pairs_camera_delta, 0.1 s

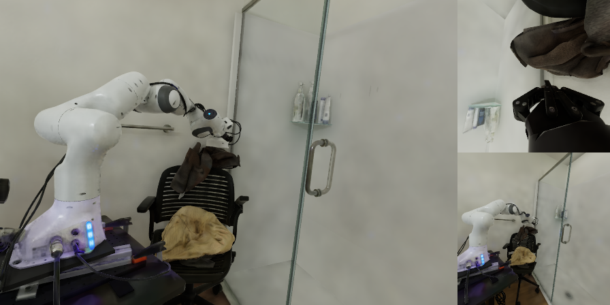R -18 -57 1508, 23 41 88, -95 -10 30, 0. Camera 518, 7 -99 -12

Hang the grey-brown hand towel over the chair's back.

position x=-2 y=+2 z=+4 rotation rx=-0.3 ry=-0.5 rz=-0.1 grip=+1
